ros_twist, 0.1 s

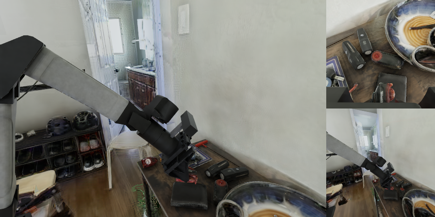R 441 -6 80, 64 -30 -71, -46 -89 -4, 39. Camera 218 -370 438, 40 86 -33, 90 -44 -6

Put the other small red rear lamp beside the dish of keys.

twist: {linear: {x: -0.095, y: 0.109, z: -0.030}, angular: {x: -0.03, y: -0.01, z: 0.44}}
gripper: {position: 0.000}
